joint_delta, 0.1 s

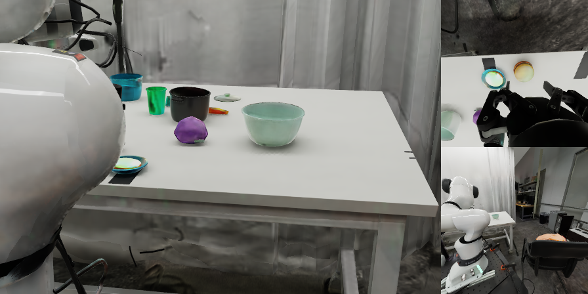R joints 77 45 19 -81 -21 129 32, 753 -1 90, 11 -6 -99, 36 93 -1, 88. Camera -411 -131 442, 93 -16 -33, -17 -99 0

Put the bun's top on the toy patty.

R487462514485520474490501
